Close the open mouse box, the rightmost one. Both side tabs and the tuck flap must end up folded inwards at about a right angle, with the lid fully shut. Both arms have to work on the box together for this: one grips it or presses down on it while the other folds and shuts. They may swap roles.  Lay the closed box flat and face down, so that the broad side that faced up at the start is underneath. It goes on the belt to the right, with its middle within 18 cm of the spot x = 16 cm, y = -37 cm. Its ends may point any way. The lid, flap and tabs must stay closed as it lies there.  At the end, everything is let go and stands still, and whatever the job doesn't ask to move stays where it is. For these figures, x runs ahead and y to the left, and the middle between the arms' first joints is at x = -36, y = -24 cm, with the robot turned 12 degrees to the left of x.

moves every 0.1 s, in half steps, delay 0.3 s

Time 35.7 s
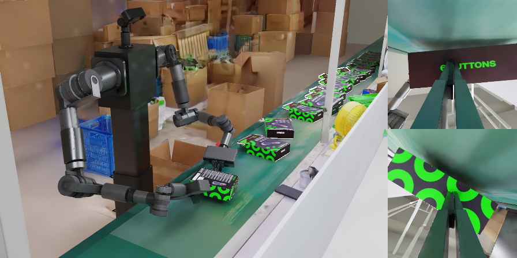C520 R507706633549544575415544529000e394682596 L521709673470538412595501468000e498680806

R497504503496502501500 L496502495
R497504503 L496502495502502499500
R497504503496500501500 L497502497504502499500e511494502
R498504505 L497500497
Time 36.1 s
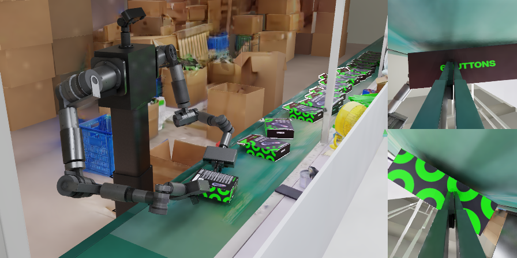C520 R507708633549547573415544529000e393682595 L520710673471540413595500468000e498680806

R497504503496502501500 L497502497502500499500
R499506503 L497502497
R497504503499502503500 L495502498502500499500
R497504503497502503500 L495502498
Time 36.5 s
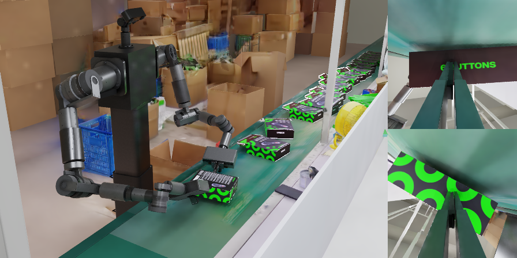C520 R507708633550550571415544529000e392681595 L520711672471542414595500468000e499679806

R497504503 L496500495502500499500
R500502504 L497498497
R500500504 L497496497
R500500504 L497496497
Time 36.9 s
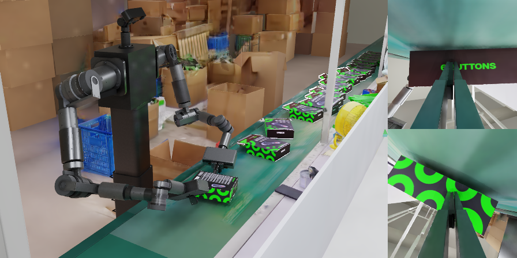C520 R507709632550552570415543529000e391681595 L520712672471544415595500468000e499679806

R500500504 L497496497
R500500504 L497498497
R498500505 L497498499
R498500505 L497498497
R500500504 L497496497
R500500504 L497496497
R500498504 L497498497
R500498504 L497498499
R500500504 L497496499
R500502504 L497498497
R500504504 L497500497
R500504504 L497502497
R500502504
R500502504 L497500499
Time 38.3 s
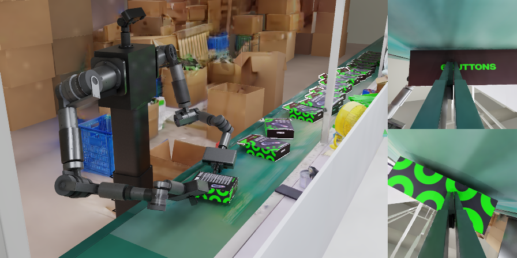C520 R507710632550552569415543529000e391682595 L520712672471544415595500468000e499679805

R498502505 L497500499
R498504505 L499502496
R500506504 L499502496
R500500500 L500500500
R500500500 L500500500
